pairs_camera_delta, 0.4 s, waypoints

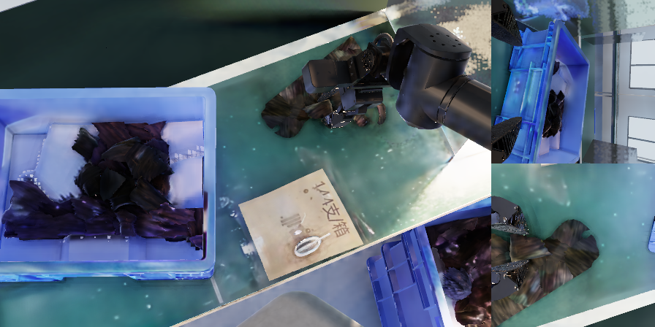R 151 -105 1183, -33 22 92, -17 -97 17, 36. L -260 268 871, -24 -78 57, 96 -26 6, 92. Camera 1101, 0 -32 -95

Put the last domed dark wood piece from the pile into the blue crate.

R: position x=+0 y=-1 z=-4 rotation rx=+0.0 ry=-0.1 rz=+0.2 grip=-14
